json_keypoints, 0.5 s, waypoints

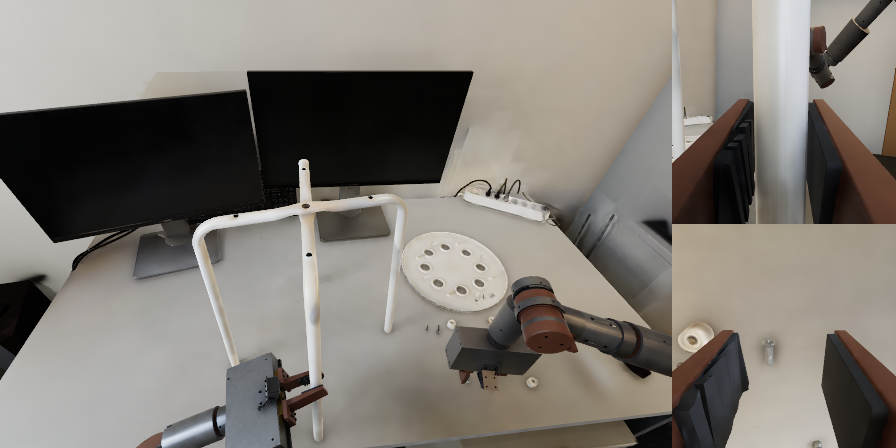R 445 -303 71, -3 4 -100, 6 100 3, 33. L 365 22 225, 26 -93 27, -97 -25 7, 19. Base. Head 0 42. Camera 152 -2 761, 75 -1 -67, 0 -100 1
{"right": {"points": [449.0, -306.9, 190.7, 443.4, -328.7, 69.9, 446.8, -276.3, 71.7]}, "left": {"points": [334.4, 133.8, 192.6, 346.1, 17.6, 226.4, 384.1, 27.3, 223.7]}, "base": [0.0, 0.0, 0.000], "head": [0.000, 0.732]}

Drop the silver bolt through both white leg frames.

{"right": {"points": [454.3, -313.6, 187.5, 453.0, -339.0, 67.4, 456.4, -286.8, 67.7]}, "left": {"points": [334.0, 133.6, 192.8, 354.8, 19.9, 226.3, 374.1, 24.7, 224.9]}, "head": [0.000, 0.730]}
